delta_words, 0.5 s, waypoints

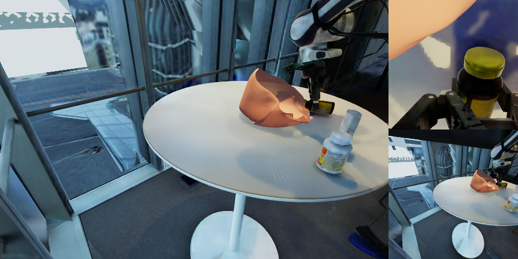R 466 302 686, 15 94 -30, 44 20 87, 50. Camera 328, -1 50 87, 100 3 0

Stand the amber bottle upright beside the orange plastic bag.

R up 47 near 5 ccw 1 tipleft 1 close 40
